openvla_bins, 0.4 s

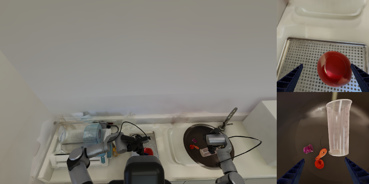R 566 440 1196, 23 42 88, 23 85 -47, 84. L 60 423 1101, 66 36 66, 23 74 -63, 101. Camera 1191, -3 -69 -72

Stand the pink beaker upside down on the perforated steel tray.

142 136 135 124 141 120 209 125 118 126 139 142 104 228
